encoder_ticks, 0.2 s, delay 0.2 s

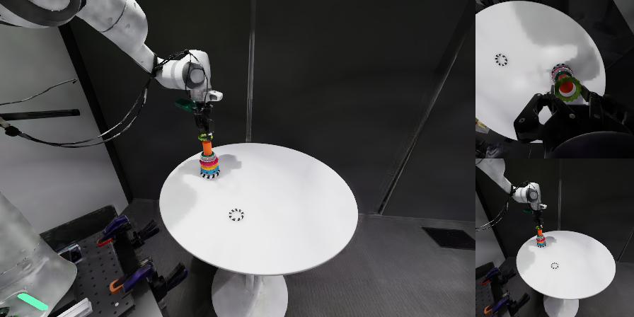R joints 11 23 7 -102 -3 125 25, 620 192 219, -1 0 -100, 9 100 0, 66. Camera 198 -488 544, 59 64 -49, 73 -68 0
2170,2314,2130,888,2009,3470,2336,66

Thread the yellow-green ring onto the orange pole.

2161,2319,2138,895,2009,3471,2334,26
